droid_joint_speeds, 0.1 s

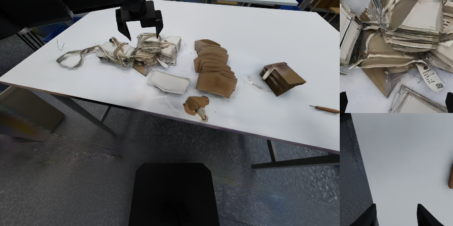R joints 89 81 -90 -92 -90 78 89, 333 -533 107, 1 1 -100, 94 -33 0, 40. L joints 95 -23 -92 85 95 72 -69, 679 129 143, 34 5 -94, 16 -99 0, 100. Torso joints 92. Base. Camera 217 25 354, 50 0 -87, 0 -100 0

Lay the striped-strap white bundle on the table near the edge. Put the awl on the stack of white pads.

[0.00, 0.00, 0.00, 0.00, 0.00, 0.00, 0.00, 0.60, 0.00, 0.00, 0.00, 0.00, 0.00, 0.00, 0.00, 0.01, 0.000, 0.044, -0.021, 0.03]
